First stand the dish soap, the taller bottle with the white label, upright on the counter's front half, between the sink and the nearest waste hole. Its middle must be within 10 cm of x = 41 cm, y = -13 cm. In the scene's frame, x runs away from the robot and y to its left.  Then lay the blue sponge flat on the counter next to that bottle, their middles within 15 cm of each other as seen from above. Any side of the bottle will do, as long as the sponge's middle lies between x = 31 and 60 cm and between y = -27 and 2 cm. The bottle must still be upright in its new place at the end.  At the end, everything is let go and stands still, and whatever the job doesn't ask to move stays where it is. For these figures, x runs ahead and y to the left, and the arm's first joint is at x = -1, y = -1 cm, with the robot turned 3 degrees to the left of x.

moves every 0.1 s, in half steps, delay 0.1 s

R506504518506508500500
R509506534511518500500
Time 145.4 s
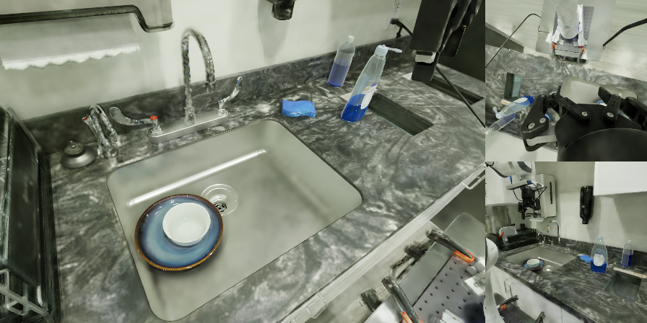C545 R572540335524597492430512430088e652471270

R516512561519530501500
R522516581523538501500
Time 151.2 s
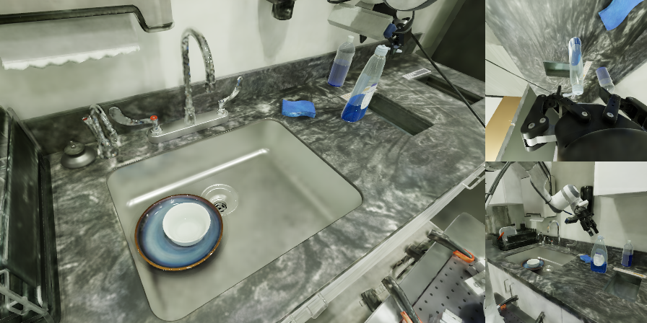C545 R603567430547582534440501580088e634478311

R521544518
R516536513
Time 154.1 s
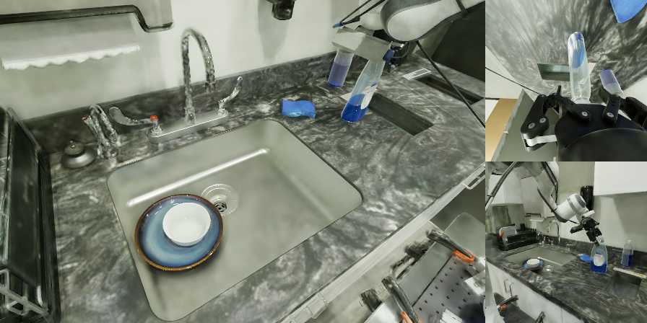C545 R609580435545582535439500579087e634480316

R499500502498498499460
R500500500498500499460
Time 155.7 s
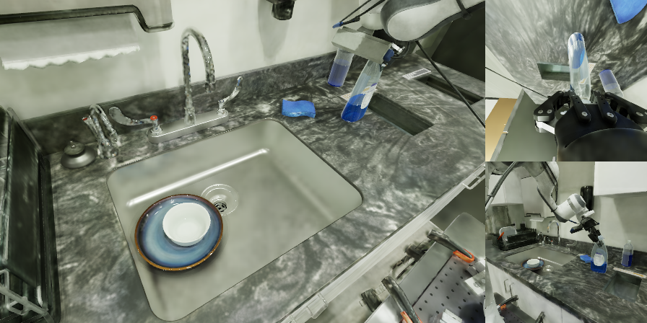C545 R609580435545582535438500579034e634480316

R498442504
R497444503
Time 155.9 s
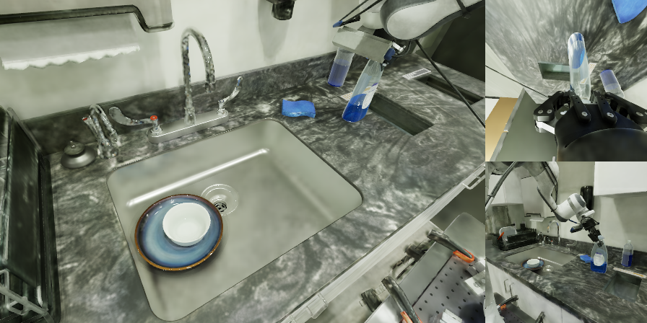C545 R610579435546582534438501579034e634480316

R497454503
R498466499
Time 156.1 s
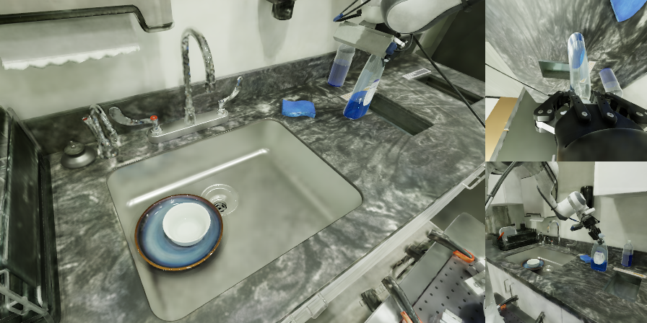C545 R609576435546582534438501579034e635480316

R498476499
R498478499
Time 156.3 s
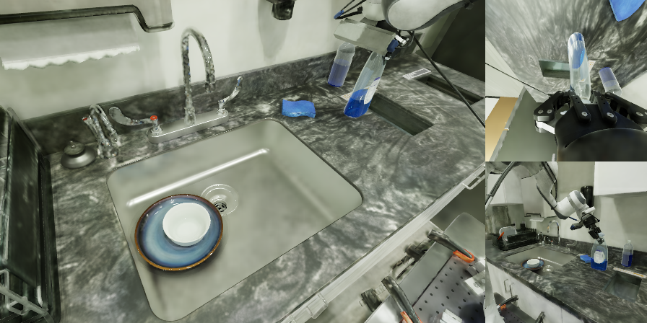C545 R609575435546582534438501579033e635479315

R498478499
R498480499
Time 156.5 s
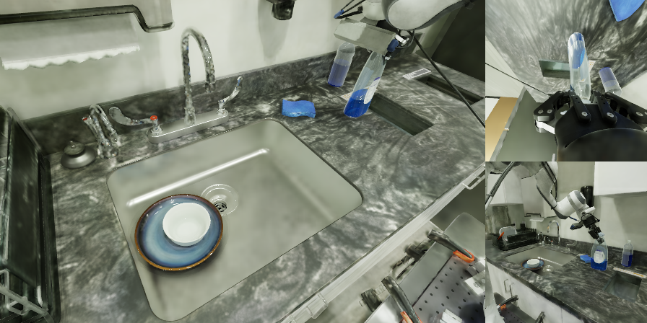C545 R609575435545582534438501579033e635479315

R498484499
R500490500
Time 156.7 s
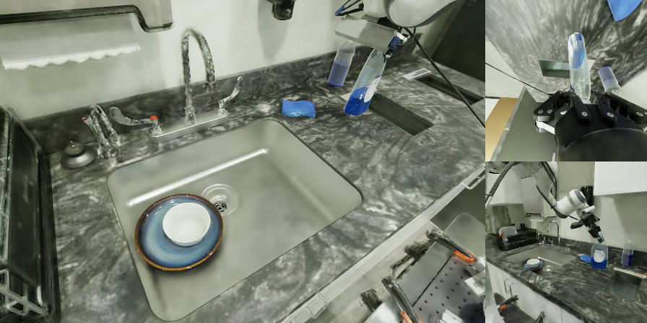C545 R609573435545582535438501579033e635479314

hold
hold
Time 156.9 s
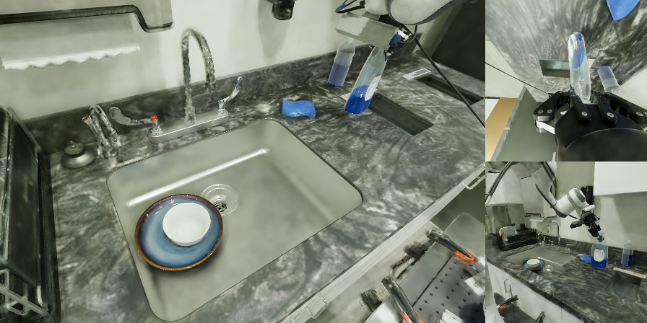C545 R609572435545582535438500579033e635479314

R499504502
R499504502
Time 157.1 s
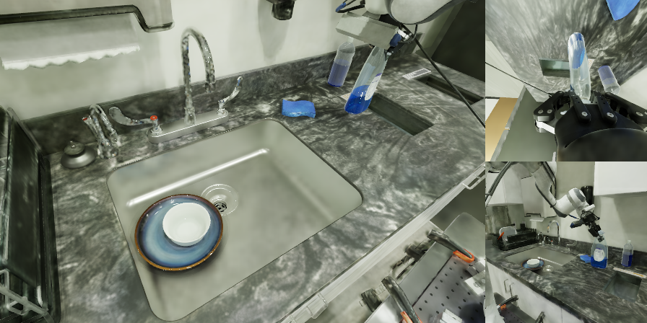C545 R609572435545582535439500579033e635479314

R499504502
R499504502
R499504502
R499504502
R499504502
R499504502
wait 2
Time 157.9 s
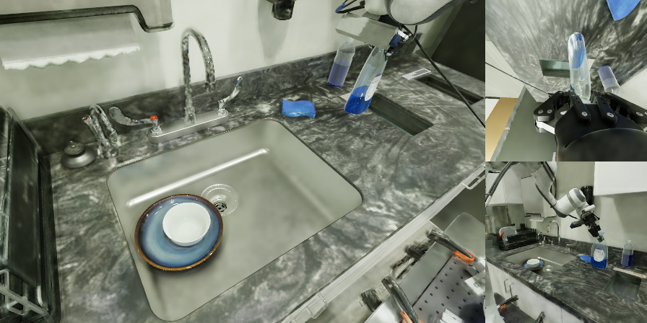C545 R609572435545582535439500579033e635479314

hold
hold
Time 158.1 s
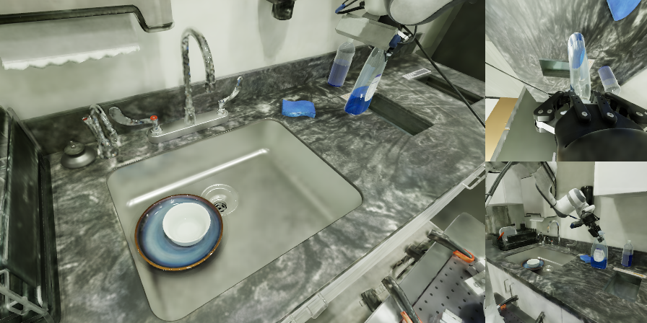C545 R609573435545582535438501579033e635479314

hold
R499498478502490501490
R495498455502480501490
R495498424502470501490
R497496399503462499490
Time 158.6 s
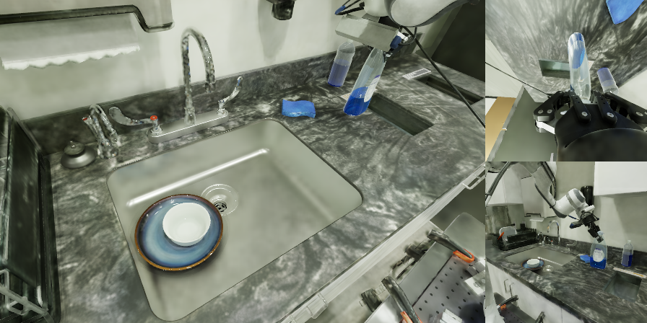C545 R608573434543583536435501576033e635478312

R503492399503466499490
R508490393505464498490
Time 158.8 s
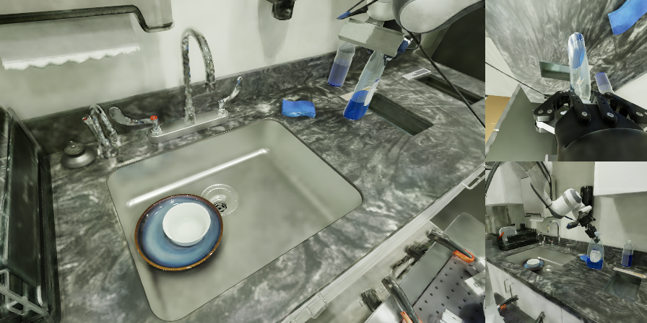C545 R607574430541583538431501572033e636477309

R510490389505462498490
R511492398505464498490
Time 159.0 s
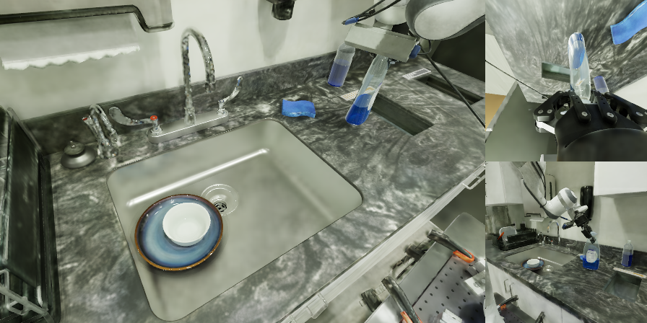C545 R606573422537583541424501565033e639474301

R511494392505462498490
R510492389507460499490
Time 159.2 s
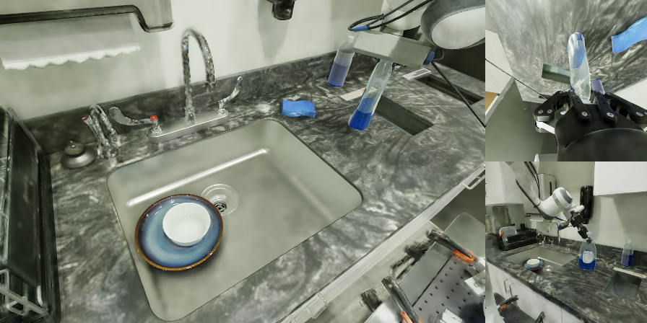C545 R605573418534583543420501560033e640472296

R511494398506462500490
R510492394506462500490
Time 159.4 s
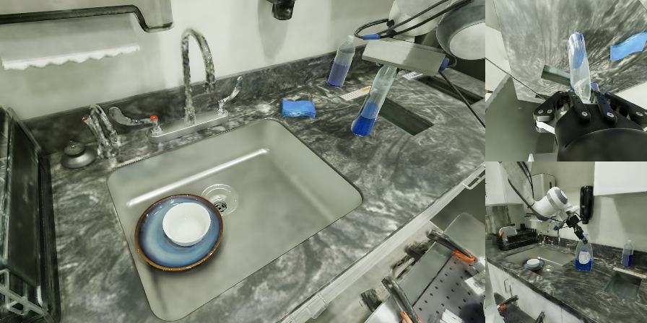C545 R605573410529583547414501551033e643471287

R509492391506460500490
R510492400506464500490
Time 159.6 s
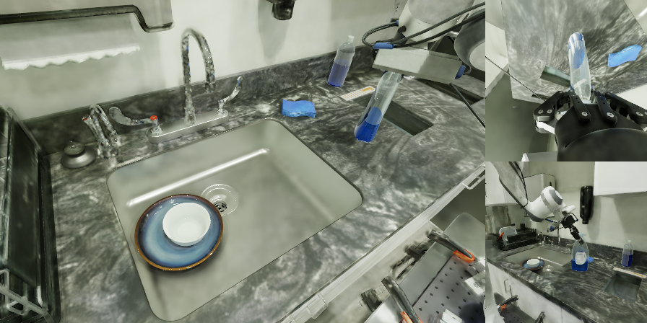C545 R604573403525583550410502543033e646470280

R510502404506466502490
R510508415504470502490
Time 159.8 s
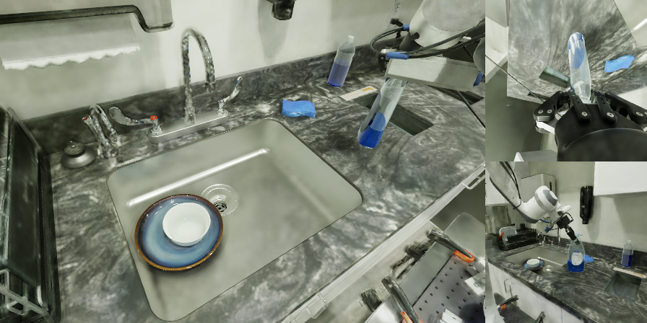C545 R604573397521583552407502536033e648471274

R508514425503474503490
R505514437503478503490
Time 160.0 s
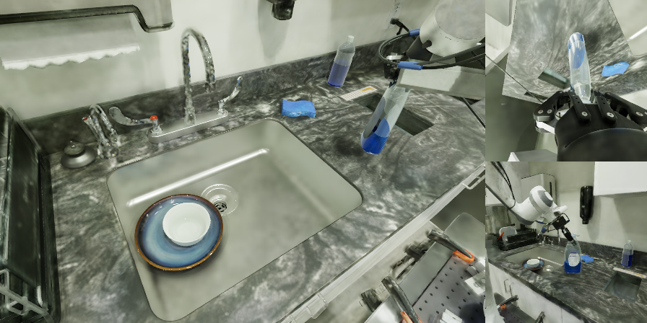C545 R604573393519583553405502531033e651471269

R505508452505484504490
R506510466505488504490
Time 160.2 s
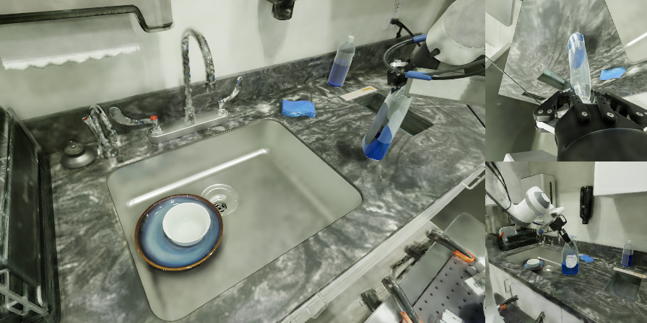C545 R604575388516583554403502525033e653472265

R506512476505490504490
R505516483506492502490
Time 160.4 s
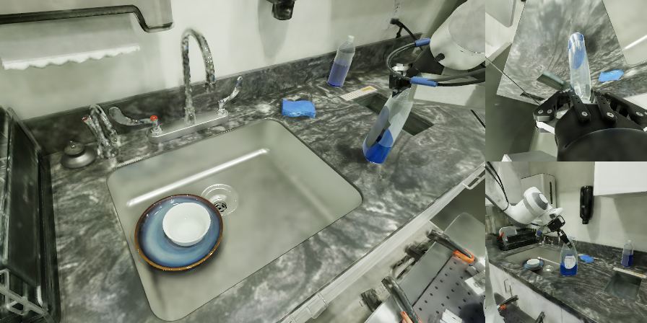C545 R604576386514583554403502523033e654472264

R505518487506494502490
R505518489506494502490
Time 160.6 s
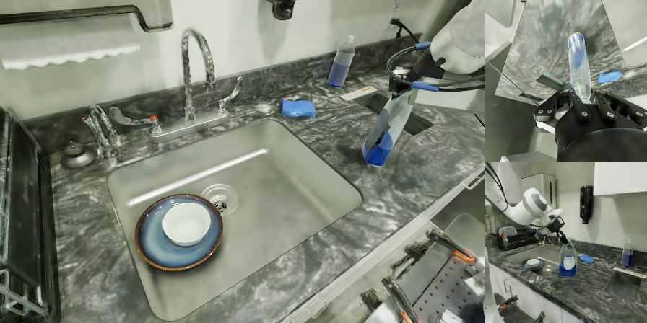C545 R604577385513583554402502522033e654472263

R507518490506496502490
R506516492505498504490
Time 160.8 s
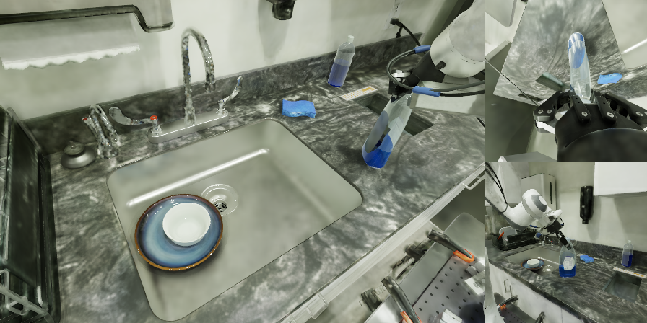C545 R604578385513583554402502520033e654472263

R505512493505500504490
R504508495505500504490
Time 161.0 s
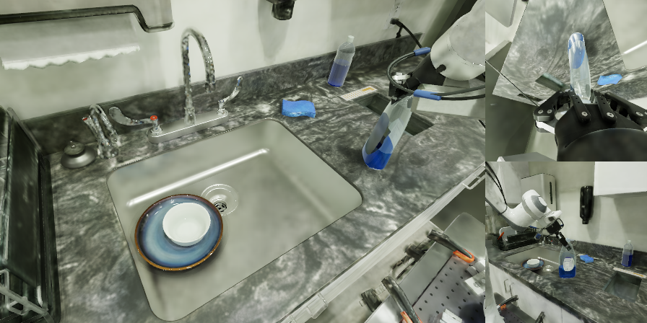C545 R605579384513583554402502520033e654472263

R503506497505500504490
R503506497505500504490
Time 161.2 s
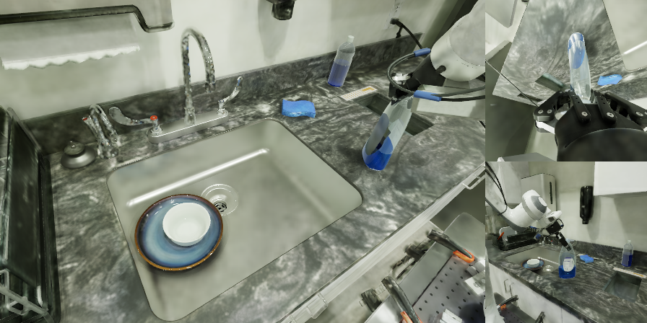C545 R605580384513583554402502520033e654472263

R503506497505500504490
R503506497
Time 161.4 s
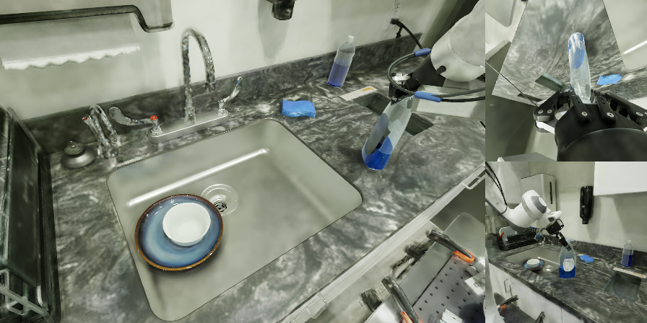C545 R605580384512583555402502519033e654472263

R502506494
R503504493
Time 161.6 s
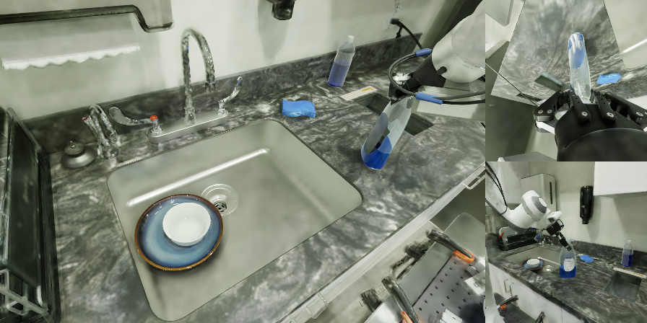C545 R605580385511582556402500519034e653472263

R501504492
R500504494
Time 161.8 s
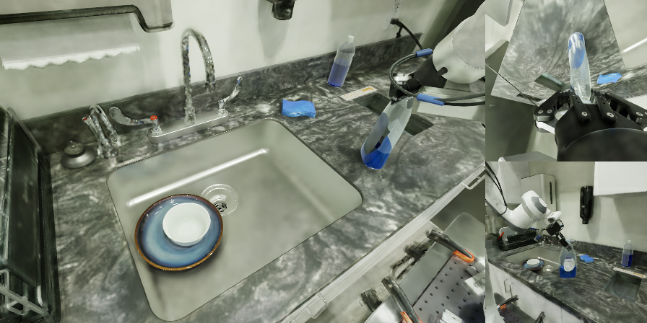C545 R605580385511582556402500520034e653472263

R500504494
R500504496
